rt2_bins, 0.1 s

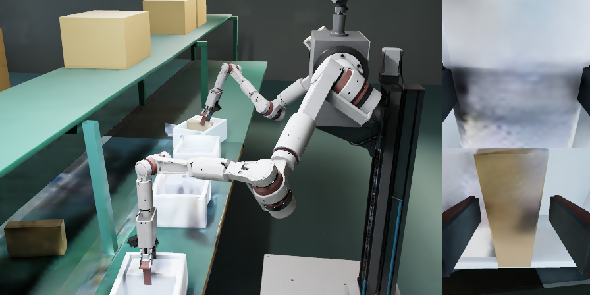R 632 -740 123, 35 -12 -93, 29 96 -1, 55. L 563 563 78, -1 0 -100, 10 -100 0, 67. Base. Camera 210 1669 872, 13 -93 -34, -99 -14 0

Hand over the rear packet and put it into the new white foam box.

0 128 128 128 128 128 128 70 129 128 131 128 128 128 169 128 128 128
